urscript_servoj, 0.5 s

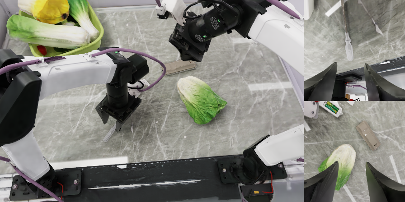R joints 29 82 83 -54 -13 -35, 296 -117 235, 40 47 -79, 89 -41 20, 50. L joints -49 104 69 -62 1 -11, 168 107 54, -9 7 -99, -60 -80 0, 50. Camera -130 9 715, 48 -4 -87, -8 -100 0
servoj([0.5044, 1.4364, 1.4413, -0.9492, -0.2245, -0.6022]) # right
rq_move(106) # right
servoj([-0.8518, 1.8125, 1.2053, -1.0807, 0.0235, -0.1963]) # left
rq_move(106) # left

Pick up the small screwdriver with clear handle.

rq_move(108) # right
servoj([-0.8529, 1.7991, 1.2149, -0.9984, 0.0101, -0.2144]) # left
rq_move(107) # left
